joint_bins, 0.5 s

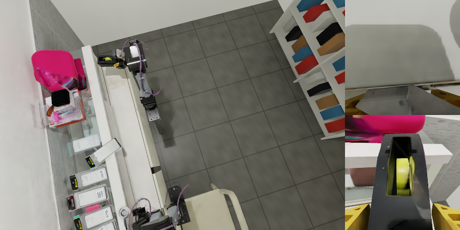R joints -91 111 43 18 -67 -57, 144 -667 256, 91 -28 -30, -24 -96 17, 58. L joints 4 100 7 48 7 5, 278 311 158, 70 -7 -71, -7 -100 3, 44. Camera -32 80 1418, -7 -23 -97, -96 29 0

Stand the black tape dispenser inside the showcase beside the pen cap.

130 184 147 179 131 142 45 128 128 128 129 128 128 111
